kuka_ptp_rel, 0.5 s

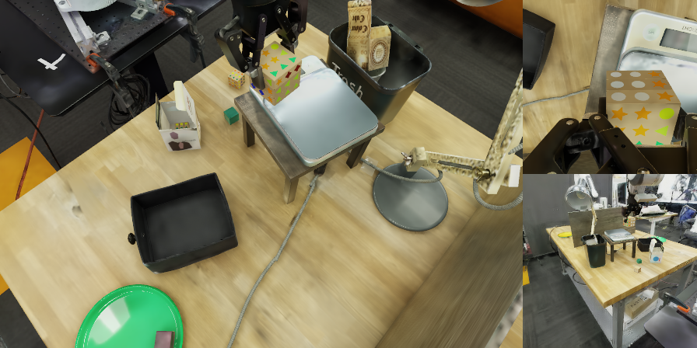R joints 10 12 -13 -122 7 147 -3, 629 -33 253, 23 0 -97, 11 99 2, 57. Camera 852 -312 618, -30 34 -89, 75 66 0

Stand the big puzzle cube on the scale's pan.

PTP_REL {A1 3.25, A2 7.78, A3 -0.36, A4 6.16, A5 0.05, A6 0.89, A7 9.11}
GRIP(17.0)
